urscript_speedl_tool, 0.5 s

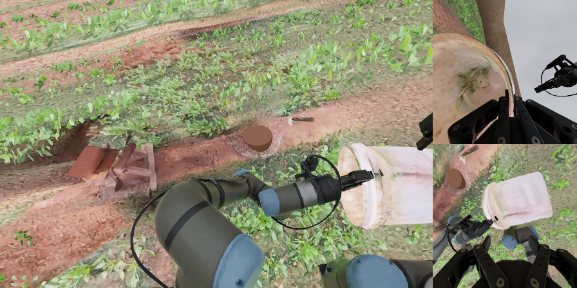R 439 440 255, -16 98 -9, 91 11 -40, 87. L 375 571 282, 97 -17 19, -13 -97 -19, 8. Camera 909, -9 80 59, 99 12 0

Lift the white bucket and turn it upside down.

speedl(in_tool([0.000, 0.000, 0.000, 0.00, 0.00, 0.00]), a=5) # right
rq_move(1) # right
speedl(in_tool([-0.025, -0.020, 0.002, -0.12, 0.03, -0.04]), a=5) # left
rq_move(254) # left
